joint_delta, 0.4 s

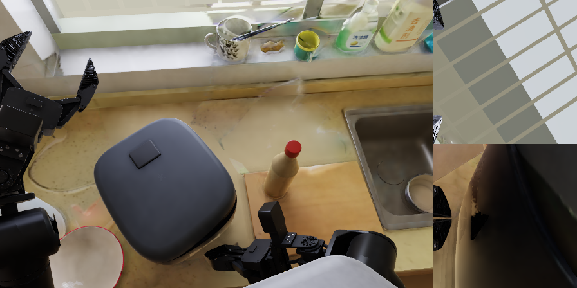R joints 9 -27 20 -134 -53 66 4, 266 42 62, 22 79 -58, 63 -57 -53, 0. L joints -9 17 11 -130 -11 26 -30, 584 267 435, 95 -28 16, -15 -82 -55, 92. Camera 149 34 821, 48 -4 -88, -8 -100 0

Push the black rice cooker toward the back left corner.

L527486550508433477444500
